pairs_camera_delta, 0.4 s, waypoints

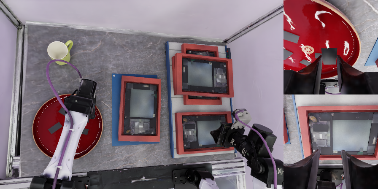R 328 162 759, -22 -38 90, 97 1 24, 39. L -249 90 787, -22 8 97, 97 8 21, 25. Camera 900, 23 -13 -96

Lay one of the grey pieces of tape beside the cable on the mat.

R: position x=+0 y=+0 z=+0 grip=+1 | L: position x=+162 y=+43 z=+15 rotation rx=-0.5 ry=-0.8 rz=-0.9 grip=-7
